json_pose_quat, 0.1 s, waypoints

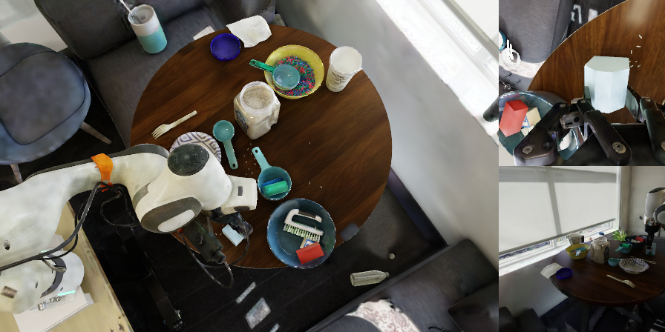R 542 -203 72, 6 -29 -95, -22 93 -30, 46. Camera 504 -317 968, 16 25 -96, 84 -54 0
{"arm": {"position": [0.542, -0.203, 0.072], "rotation": [0.011, -0.115, 0.982, -0.151], "gripper": 0.046}}

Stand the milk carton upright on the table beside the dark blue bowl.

{"arm": {"position": [0.547, -0.207, 0.060], "rotation": [0.019, -0.107, 0.981, -0.159], "gripper": 0.006}}
